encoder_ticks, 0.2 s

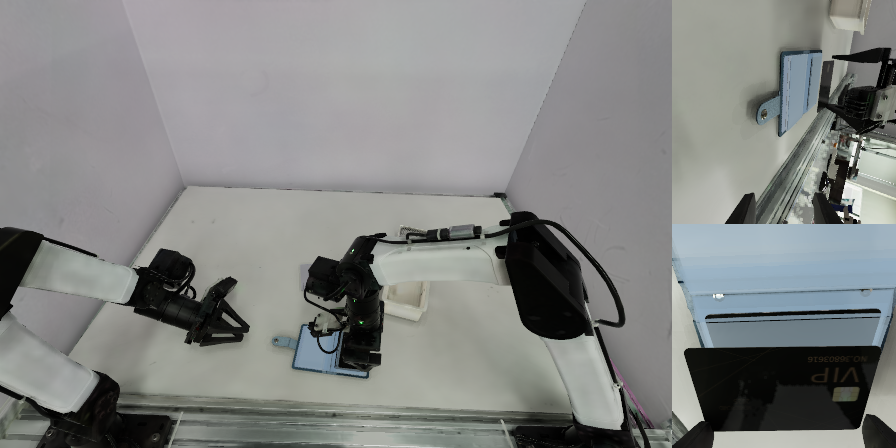R joints 65 126 97 -68 1 -17, 167 -46 42, -2 -11 -99, 99 -14 -1, 84. L joints -12 85 25 -13 61 -20, 179 211 65, -6 -88 -47, -3 -47 88, 33. Camera -183 19 664, 76 0 -65, 2 -100 2
2793,3481,3152,1277,2064,1860,84,1911,3010,2328,1904,2739,1815,33

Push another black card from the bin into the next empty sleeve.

2801,3546,3284,1185,2076,1864,73,1911,3010,2328,1904,2739,1815,34
